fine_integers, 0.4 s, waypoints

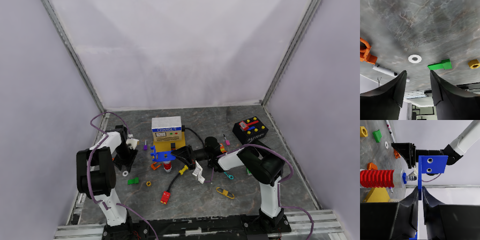R 289 87 158, -21 98 -1, 1 1 100, 6. L 286 351 48, -4 0 -100, -31 -95 1, 47. Camera -123 67 893, 65 -2 -76, -5 -100 -2
28875,8738,15761,2161,-21117,-20967,594,28605,35067,4838,30967,-4872,-558,4729

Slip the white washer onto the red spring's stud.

28890,8752,15700,2209,-21107,-20910,0,28071,36009,4266,30902,-5627,-368,4780
